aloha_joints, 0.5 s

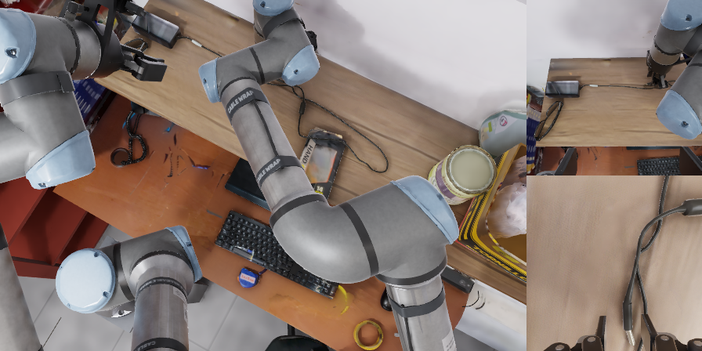R joints -40 -144 -54 -72 90 129, 619 240 603, 0 0 -100, -98 -19 0, 34. L joints -45 -53 -110 -86 70 41, 372 359 998, 49 0 -87, 0 -100 0, 87. Camera 131 -1 1724, 21 11 -97, 47 -88 0
[-0.783, -0.920, -1.920, -1.504, 1.220, 0.717, 1.00, -0.690, -2.507, -0.951, -1.256, 1.574, 2.256, 0.38]

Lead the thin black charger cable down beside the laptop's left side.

[-0.783, -0.920, -1.920, -1.504, 1.220, 0.717, 1.00, -0.693, -2.518, -0.950, -1.248, 1.572, 2.252, 0.39]
